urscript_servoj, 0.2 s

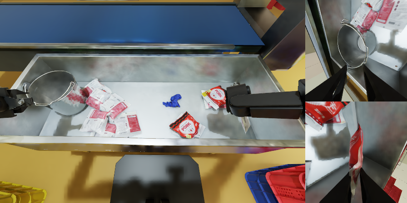R joints -60 46 113 -98 -51 -82 89, 441 -386 190, -12 -61 -79, -15 -77 62, 15. L joints 82 -92 -120 96 3 -10 -8, 456 544 282, 66 5 -75, -75 -6 -66, 40. Torso joints 103. Base. Camera 217 25 682, 50 1 -87, 1 -100 -1
servoj([-1.0447, 0.8089, 1.9674, -1.7147, -0.8861, -1.4248, 1.5491]) # right
rq_move(216) # right
servoj([1.4372, -1.5995, -2.1005, 1.6767, 0.0585, -0.1774, -0.1409]) # left
rq_move(154) # left
set_torso([0.103])
set_base([0.000, 0.000, 0.0000])

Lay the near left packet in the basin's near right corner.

servoj([-1.0279, 0.7869, 1.9800, -1.6246, -0.9067, -1.4267, 1.5365]) # right
rq_move(255) # right
servoj([1.4124, -1.5648, -2.1272, 1.6489, 0.0674, -0.1299, -0.1397]) # left
rq_move(153) # left
